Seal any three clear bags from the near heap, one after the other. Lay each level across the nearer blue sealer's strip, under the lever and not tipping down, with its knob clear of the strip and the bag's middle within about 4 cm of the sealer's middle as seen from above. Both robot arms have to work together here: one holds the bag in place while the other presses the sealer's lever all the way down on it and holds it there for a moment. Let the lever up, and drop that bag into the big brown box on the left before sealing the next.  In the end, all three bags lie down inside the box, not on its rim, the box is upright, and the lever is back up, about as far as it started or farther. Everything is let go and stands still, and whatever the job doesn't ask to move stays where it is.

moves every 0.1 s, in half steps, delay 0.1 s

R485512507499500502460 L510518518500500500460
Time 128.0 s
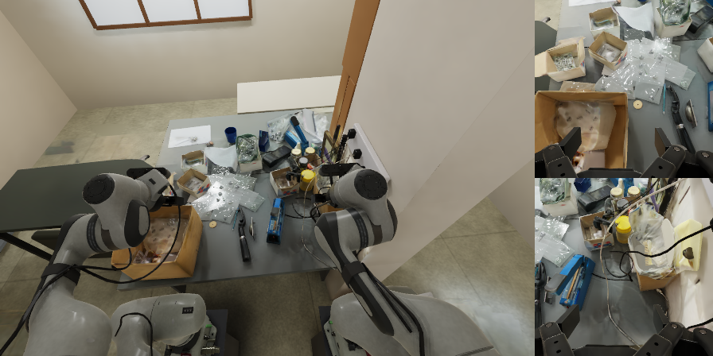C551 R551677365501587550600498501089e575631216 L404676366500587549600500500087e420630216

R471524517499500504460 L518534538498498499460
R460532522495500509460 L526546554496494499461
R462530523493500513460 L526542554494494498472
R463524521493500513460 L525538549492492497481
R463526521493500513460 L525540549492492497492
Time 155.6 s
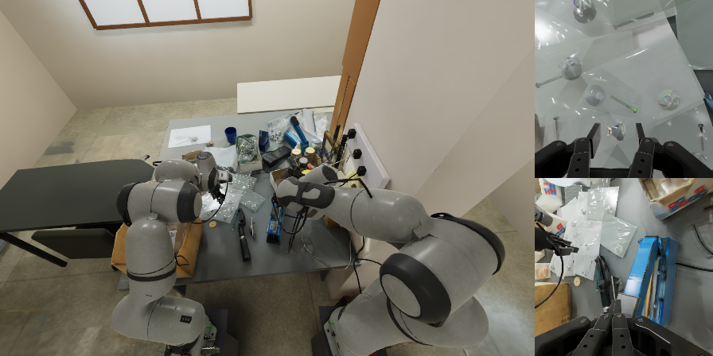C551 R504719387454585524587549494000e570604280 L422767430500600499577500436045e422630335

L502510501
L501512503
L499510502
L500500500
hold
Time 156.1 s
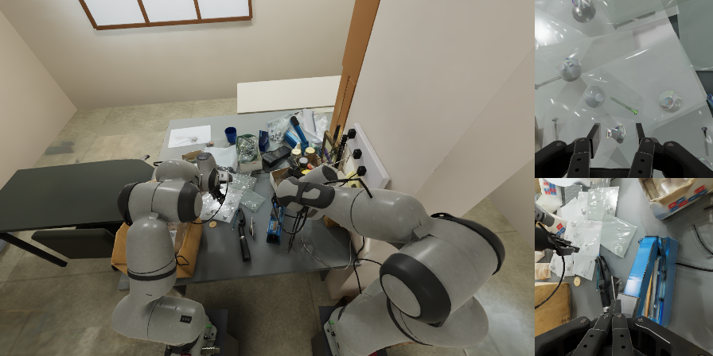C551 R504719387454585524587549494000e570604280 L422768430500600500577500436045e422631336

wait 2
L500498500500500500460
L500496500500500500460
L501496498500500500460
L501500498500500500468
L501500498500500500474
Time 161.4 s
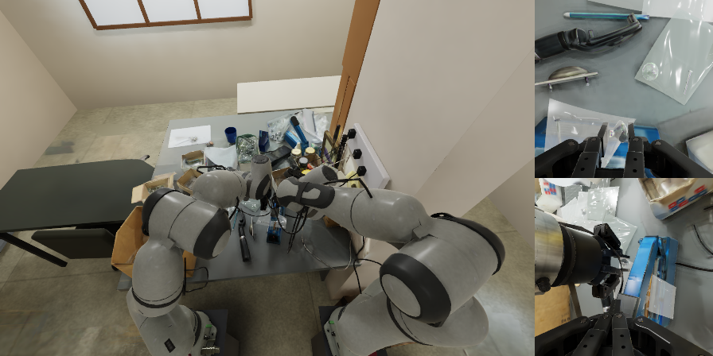C551 R504719387454585524587549494000e570604280 L490751405500600500509500600026e448621314

L501500504
L502498505
L501498504
L501500503
hold
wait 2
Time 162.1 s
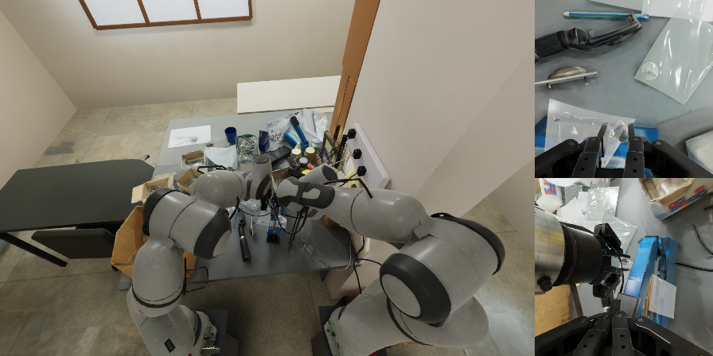C551 R504719387454585524587549494000e570604280 L490751405500600500509500600026e448621314

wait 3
R498516487
R497532473
R495552465
R494554468
R496536482
R497528490
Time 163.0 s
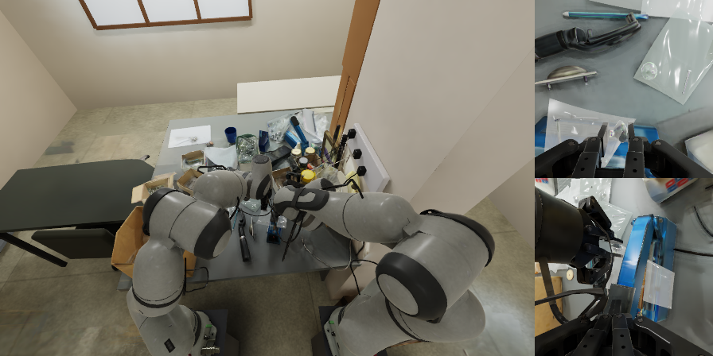C551 R502729380454586523587549494000e568604282 L490751405500600500509500600026e448621314

R499528491
R500536487
R501530492
R499516496
R501514496
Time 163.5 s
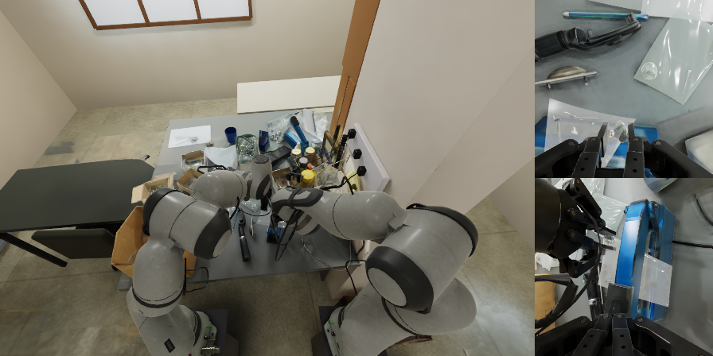C551 R502736378453585523587549494000e565605286 L490751405500600500509500600026e448621314

R501516496
R501518496
R501518498
R501518498
R501516498
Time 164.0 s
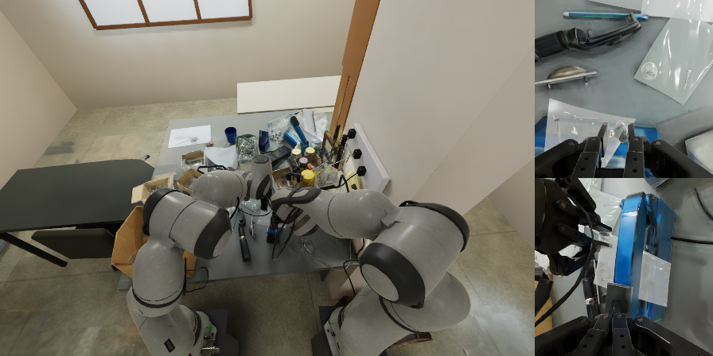C551 R502739377453585524587550494000e563605288 L490751405500600500509500600026e448621314

R503514497
R504514495
R504514495
R504514495
R504514495
R504514495
R504514495
R504514495
R504514495
R504514495
R504514495
R504514495
R504514495
R504514495
R504514495
R504514495
R504514495
R504514495
R504514495
R504514495
R504514495
R506488500
R506464506
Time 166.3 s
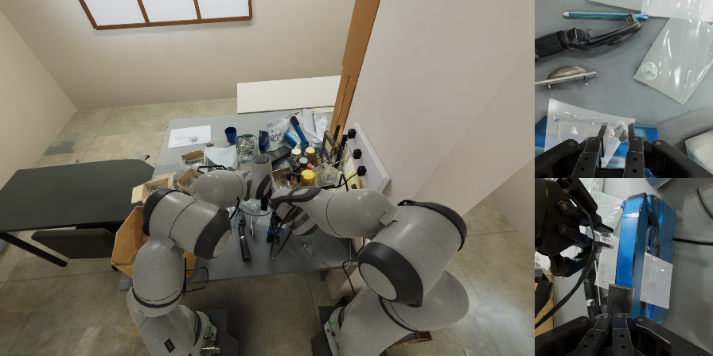C551 R501739378453585524587550494000e563605288 L490751405500600500509500600026e448621314

R509438518
R510434520
R510450520
R507454528 L475494500
R506450536 L449488499
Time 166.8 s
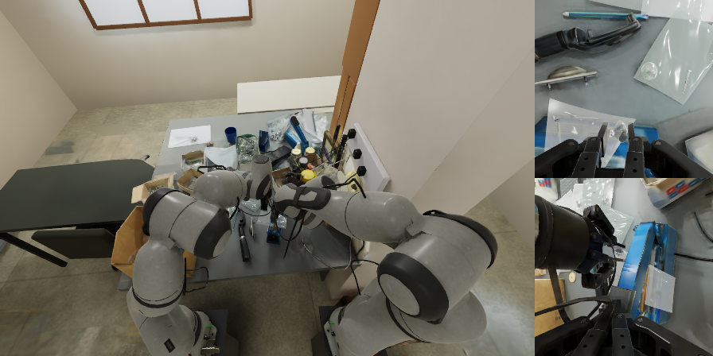C551 R503725384453585524587549494000e569604281 L489751405500600500509500600026e447621314

R506464525 L456488499
R502486507 L458492498
R500504494 L451500495
L429494496
L427482496
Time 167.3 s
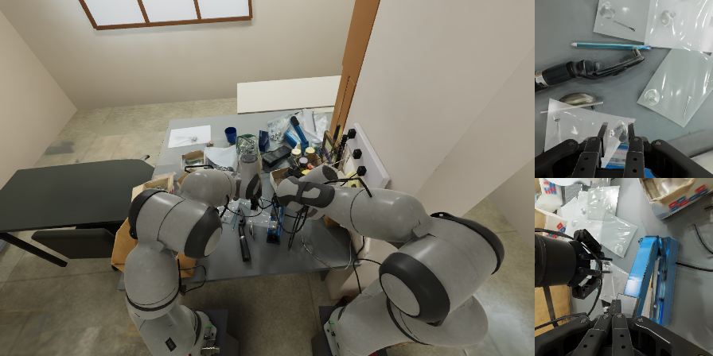C551 R504719388453585523587549494000e570604280 L475749405500600500509500600026e442617312

L442470490
L450464487
L454452486498506499490
L457446485498512499490
L460444486500520500490
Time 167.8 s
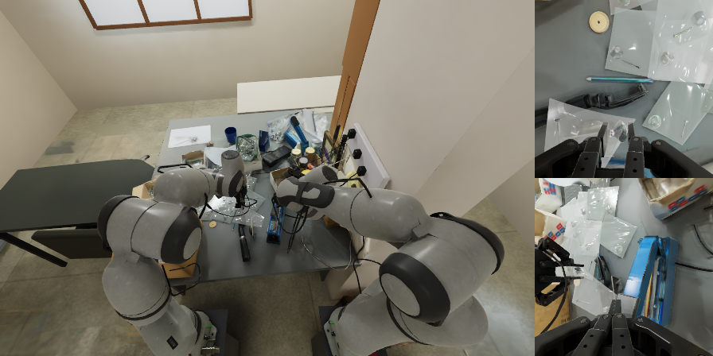C551 R504719388454585524587549494000e570604280 L461740402500600499512500599026e432611305

L461446484500528500490
L461446484500528500490
L458444485500528500490
L460444486500528500490
L461446484500528500490
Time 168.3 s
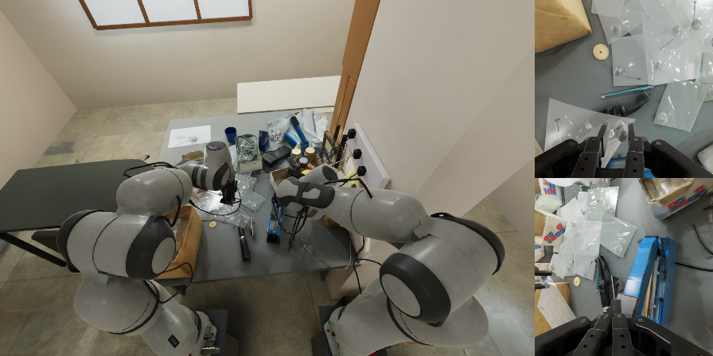C551 R504719387454585524587549494000e570604280 L450725398500600500536500593026e421606295

L458448485500528500490
L455450484500528500490
L447458482500528500490
L444464478500528500490
L440478477498528499490
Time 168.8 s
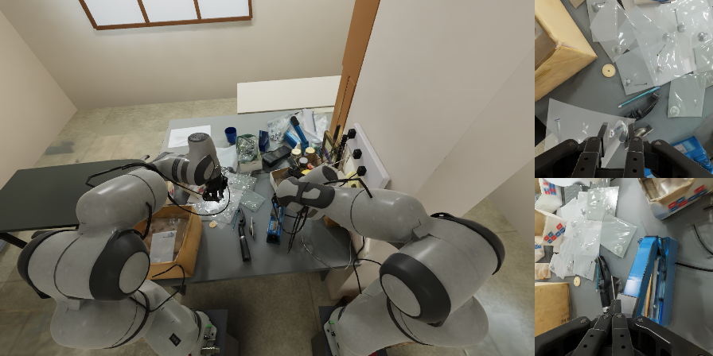C551 R504719387454585524587549494000e570604280 L438712394500600500560500580026e412605284

L438484478500528500490
L436494478500528500490
L436498476500530500490
L434498477500530500490
L436498478500528500490
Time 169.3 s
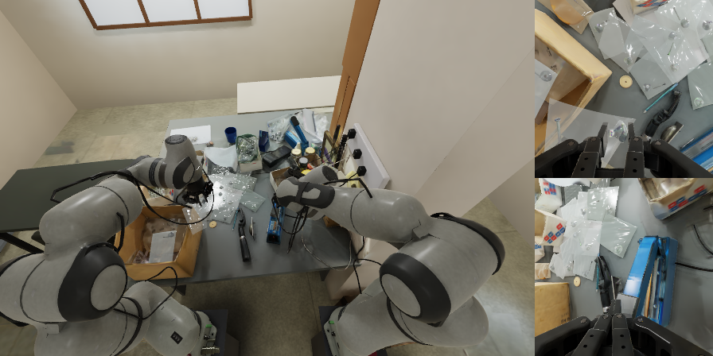C551 R504719387454585524587549494000e570604280 L421709387500600499579501561026e405605276

L436498476500528500490
L434498477500528500490
L434498477501528498490
L434498477500528500490
L434500477502528501490
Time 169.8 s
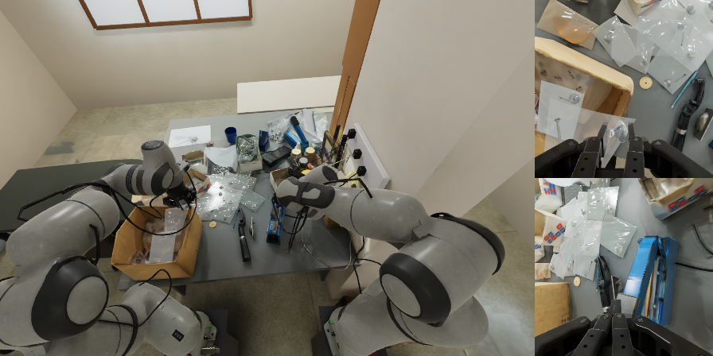C551 R504719387454585524587549494000e570604280 L404709381500600499593500538026e399606268

L436498478502528501490
L436498476500522500490
L434498477500516500490
L436504478500508500490
L436510478
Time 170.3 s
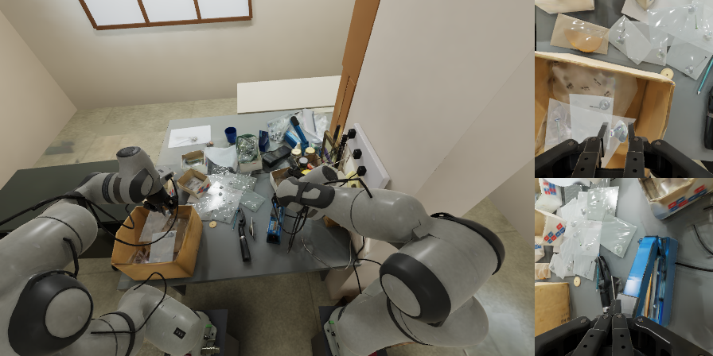C551 R504719387454585524587549494000e570604280 L386709375500600499598500519026e395608261

L449530482
L461548491
L482560498
L490554503
L498540506
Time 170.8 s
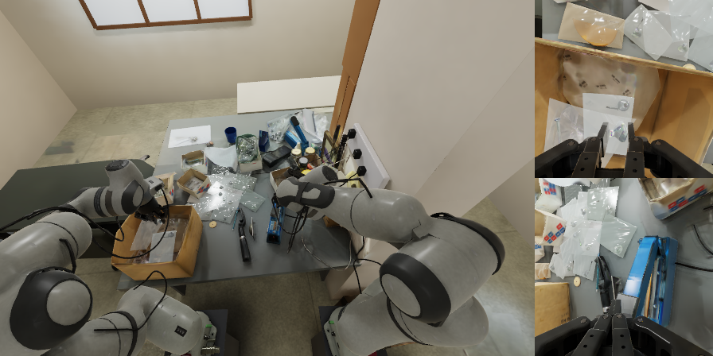C551 R504719387454585524587549494000e570604280 L377720370500600499598500518026e394608261

L497520503
L497516503
L499518504
L499524504
L499520504
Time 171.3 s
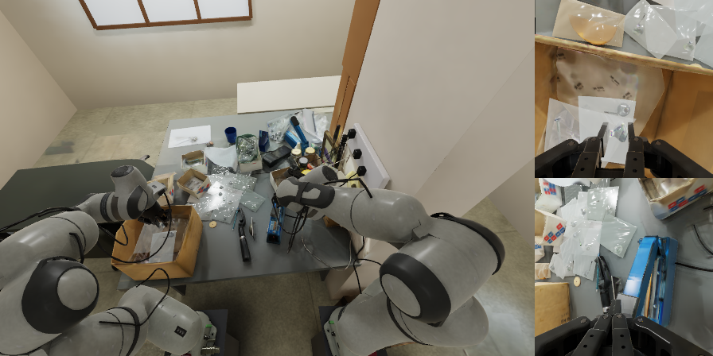C551 R504719387454585524587549494000e570604280 L376727370500600499598500518026e395607265

L499512504
L499512504
L498514506
L498512506
L499504504500500500520
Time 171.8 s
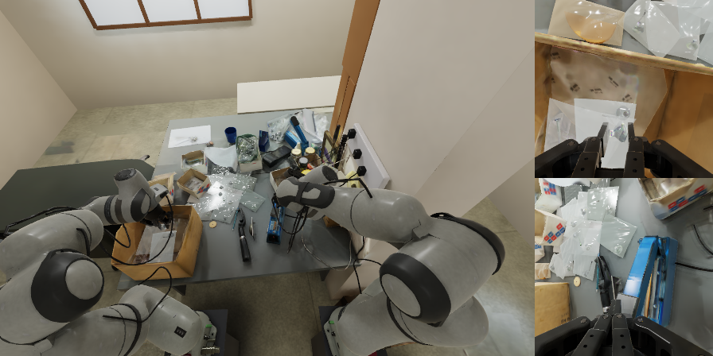C551 R504719387454585524587549494000e570604280 L376730371500600499598500518026e396607268

L497498503500500500520
L497496503500500500520
L497496501500500500512
hold
hold
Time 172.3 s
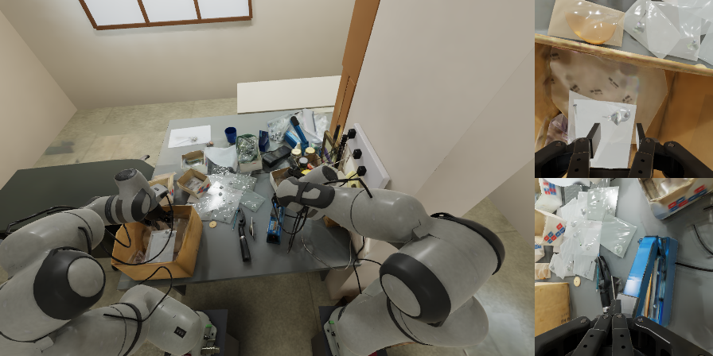C551 R504719387454585524587549494000e570604280 L376731371500600499598500518046e396607269

hold
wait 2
L506474508
L509448516
L514430522500502500500
L514434520
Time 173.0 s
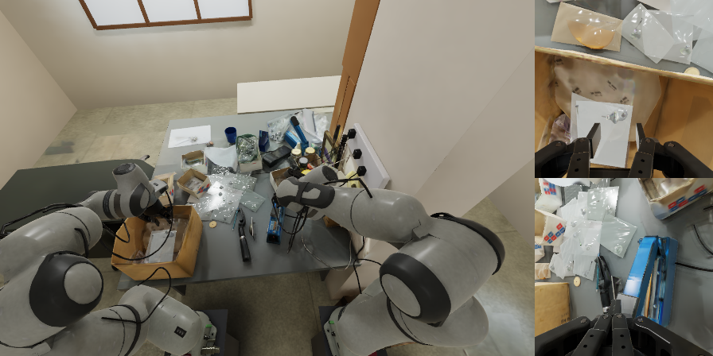C551 R504719387454585524587549494000e570604280 L378723373500600500598500518046e396607268

L522448529500508500500
L529454540500512500500
L535472550498516499500
L533488556498518499500
L536500561500516500500
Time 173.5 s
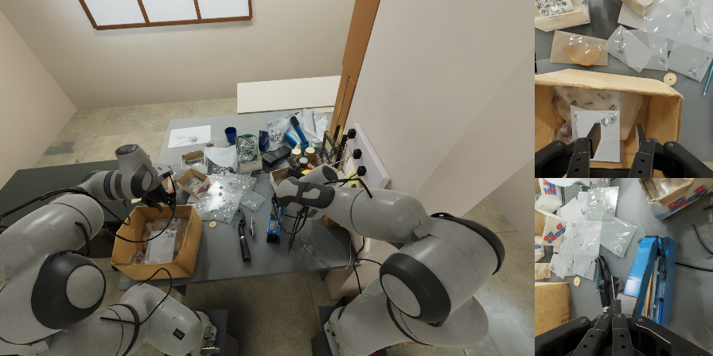C551 R504719387454585524587549494000e570604280 L385711383500600500600500507046e398606271

L534502561500516500500
L533508558500518500500
L534514561500518500500
L533524558500516500500
L531528555500516500500
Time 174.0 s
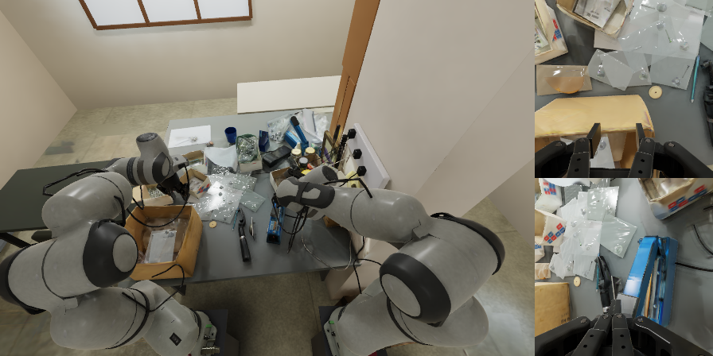C551 R504719387454585524587549494000e570604280 L395713398500600499599500490046e407605287

L526536552500518500500
L527542550500518500500
L524548547502516501500
L526548547502518501500
L525546545500518500500
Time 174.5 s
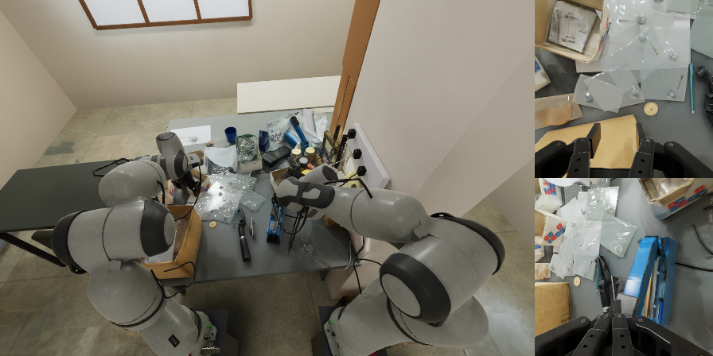C551 R504719387454585524587549494000e570604280 L403724411500600499596500473046e420609303

L522546546500516500500
L524546547502516501500
L527548545502518501500
L525548545500518500500
L522546546500516500500
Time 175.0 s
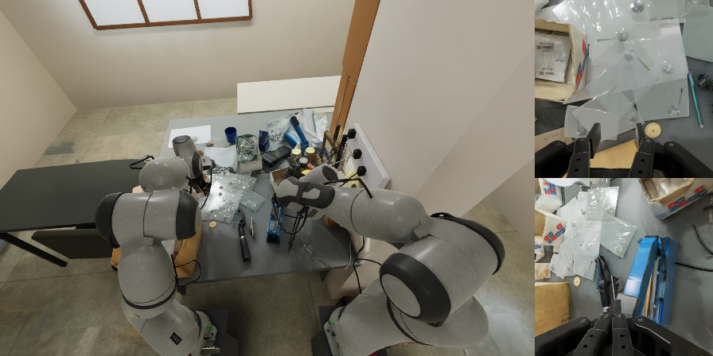C551 R504719387454585524587549494000e570604280 L410737422499600499590500457046e429616317

L524546547500518500500
L524546547502518501500
L524548547502516501500
L524546547500516500500
L514526528500510500500
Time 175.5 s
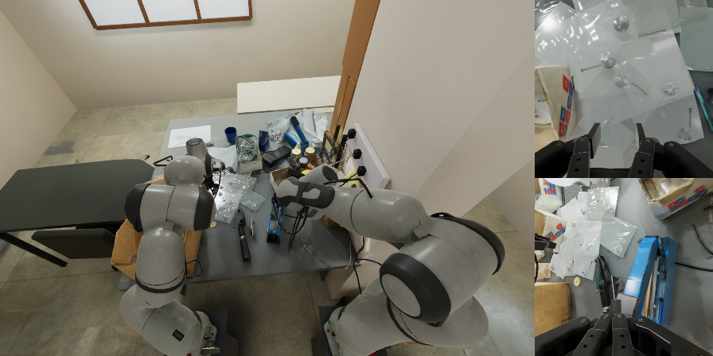C551 R504719387454585524587549494000e570604280 L417750433499600499582500442046e434626329

L510522525500506500500
L511522523501508498500
L515532529500508500500
L508522520
L505512515
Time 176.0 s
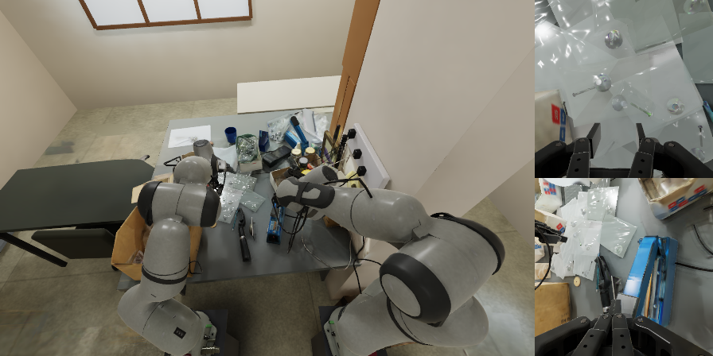C551 R504719387454585524587549494000e570604280 L421757439500600499577499436046e436633335

L502510511
L503518510
L504518512
L504512512
L503510510
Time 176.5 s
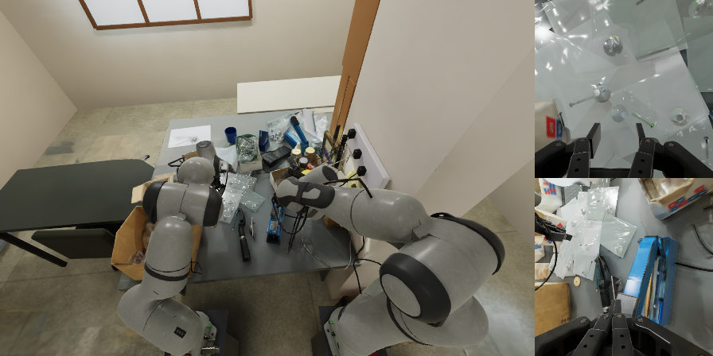C551 R504719387454585524587549494000e570604280 L422761441500600499577499436046e436637338

L503512510
L502512511
L499506508
L498502506
hold
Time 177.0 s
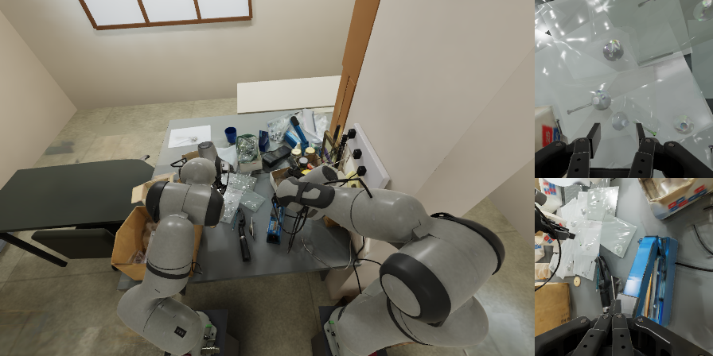C551 R504719387454585524587549494000e570604280 L423763442500600499577499436046e437639340

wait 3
L503502499
L506506494
L506506494
L504508495
L501510496
L501508498
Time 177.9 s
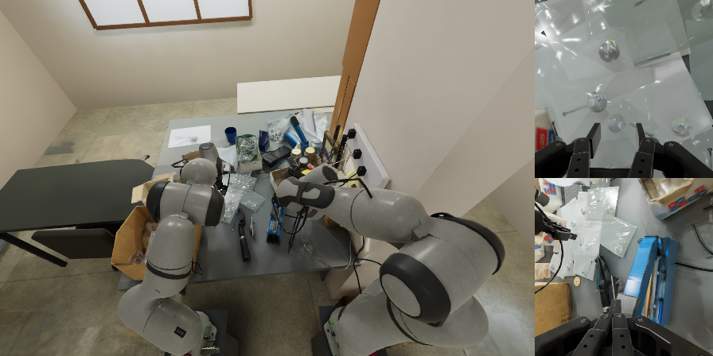C551 R504719387454585524587549494000e570604280 L424765442500600499577500436046e437639340

L500512500
L500512500
L499512502
L501510503
L501512503
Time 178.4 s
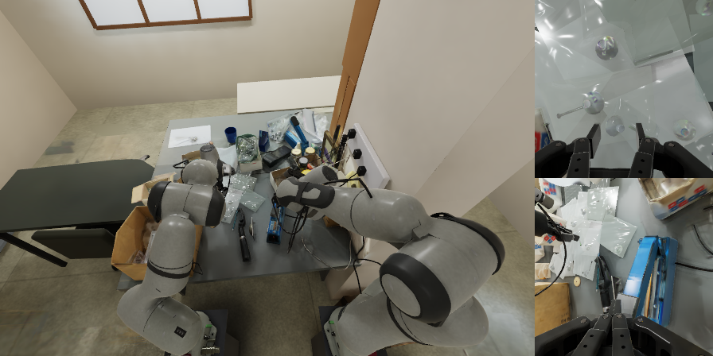C551 R504719387454585524587549494000e570604280 L424767441499600499577500437046e437640340

L499510502
L499510502
L499506502
L501508503
L499510502
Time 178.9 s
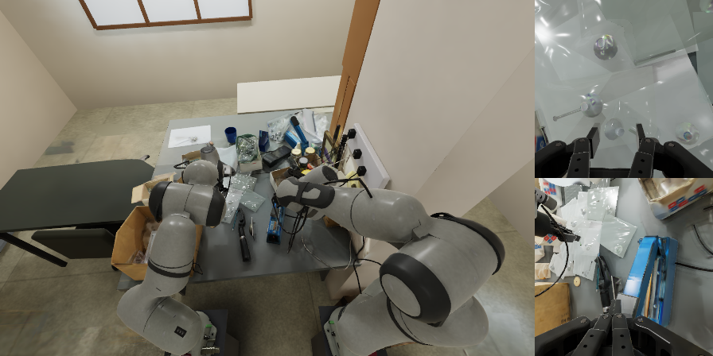C551 R504719387454585524587549494000e570604280 L424769441499600499577500437046e437641341

L499512502
L500500500
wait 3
L500498500500500500460
L500496500500500500460
L501496498500500500460
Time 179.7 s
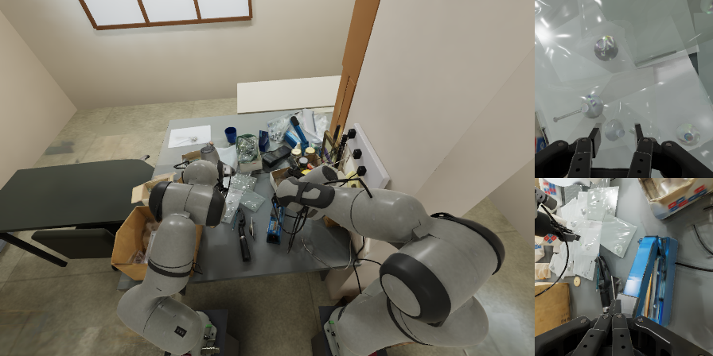C551 R504719387454585524587549494000e570604280 L424769442500600499577500437037e437641341

L499498497500500500467
L499500497500500500474
L499500497500500500474
L499500497500500500474
hold
L501472498
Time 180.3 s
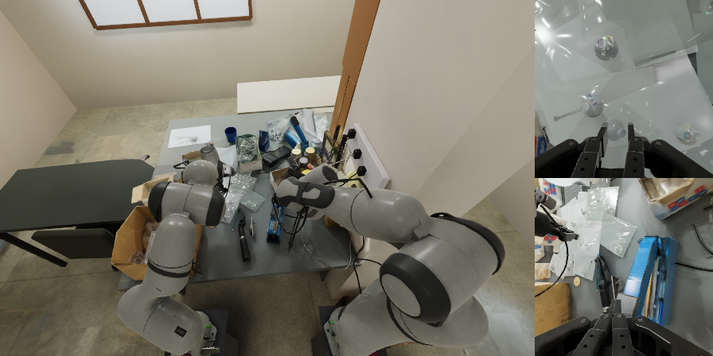C551 R504719387454585524587549494000e570604280 L424769442500600499577500437026e437640340

L503444499
L510430489497486501490
L515438480497472501490
L524466474499466502490
L527480471499464502490
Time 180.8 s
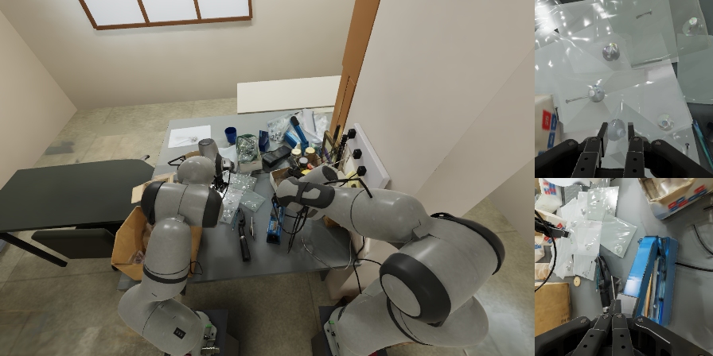C551 R504719387454585524587549494000e570604280 L427756439500600499585499448026e437634335

L526490467500462500490
L530492470500462500490
L528494469502462501490
L530494470501462503490
L530494470500462500490
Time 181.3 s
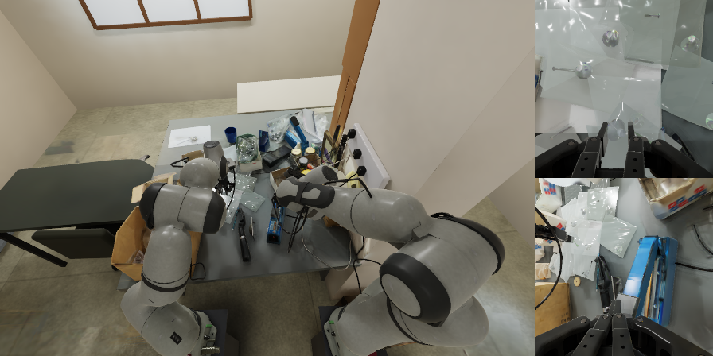C551 R504719387454585524587549494000e570604280 L435754431500600499598500481026e441629329

L530494470500462500490
L527492471500462500490
L528494468500462500490
L528494468500462500490
L526494469502462501490
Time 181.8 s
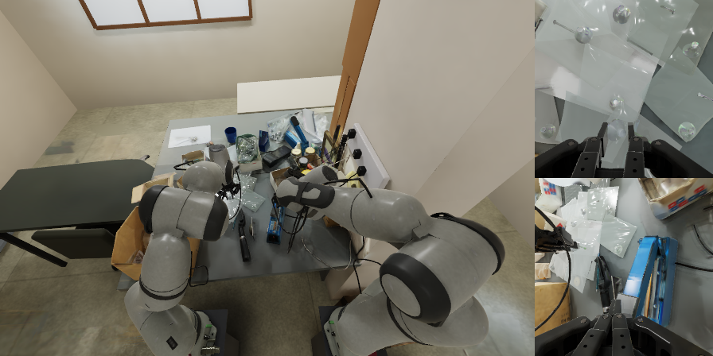C551 R504719387454585524587549494000e570604280 L443753423501600498598500518026e444625323

L526492469502460501490
L526492467500460500490
L525492466500462500490
L525492466500462500490
L525494464502462501490
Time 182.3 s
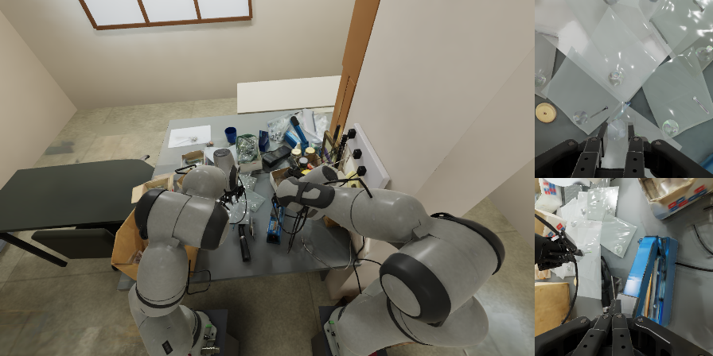C551 R504719387454585524587549494000e570604280 L450751414501600499585500552026e445621316

L523494466502462501490
L523494466500462500490
L521492465500462500490
L520492467499462502490
L521492465501462503490
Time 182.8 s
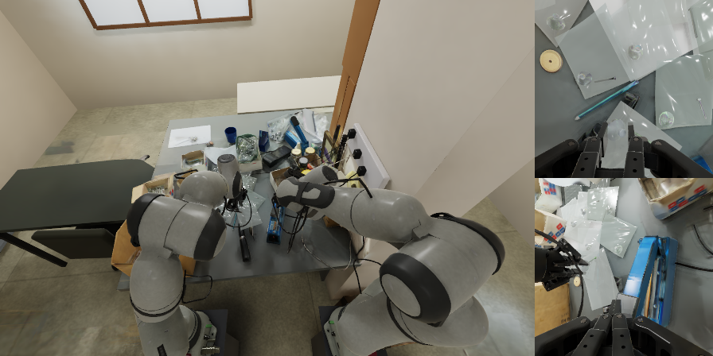C551 R504719387454585524587549494000e570604280 L456750405501600499561500579026e445617309

L523492466502462501490
L523492466502462501490
L523494466500462500490
L528494469500462500490
L531496473500462500490
